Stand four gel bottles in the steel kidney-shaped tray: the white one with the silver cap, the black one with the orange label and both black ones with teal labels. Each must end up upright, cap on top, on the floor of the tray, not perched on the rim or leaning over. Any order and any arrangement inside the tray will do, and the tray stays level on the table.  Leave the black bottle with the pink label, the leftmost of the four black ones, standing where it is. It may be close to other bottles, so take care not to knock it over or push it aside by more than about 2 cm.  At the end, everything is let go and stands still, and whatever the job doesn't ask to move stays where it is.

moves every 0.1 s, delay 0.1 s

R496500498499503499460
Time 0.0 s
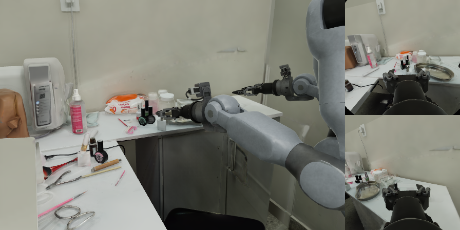C518 R571581584425525561564503577090e696583479 L495584518447521582584497554090e587580380

R492500495498506499460
R484496490498510499460e484505498
R481496489497514498474e477506499
R477495485496513498486
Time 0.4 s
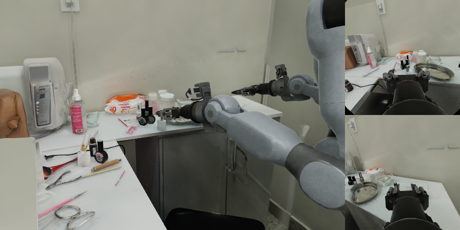C518 R567582583437530571575503566040e689585477 L495584518447521582584497554090e587580380

R478495485496514498495
R481496488496514498500e459506494
R480498487496513498500e470505514
R482498490498511497500
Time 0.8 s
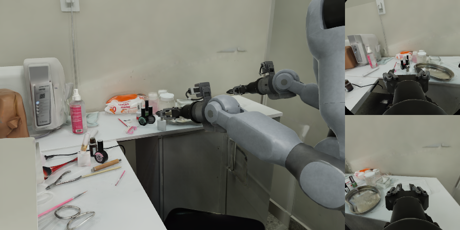C518 R562581580455537581588503548035e675587475 L495584518447521582584497554090e587580380

R481498489498508498500
R487500493498505499500e487501521
R490499495499503499500e492501518
R495499498
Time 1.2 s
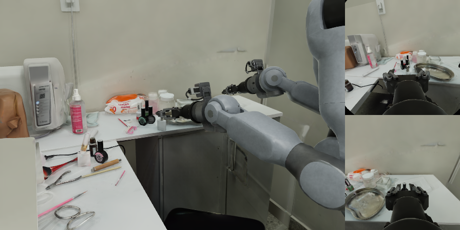C518 R557581577464540584592502539035e668588481 L495584518447521582584497554090e587580380

R496499499
hold
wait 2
R497506507
R495512514
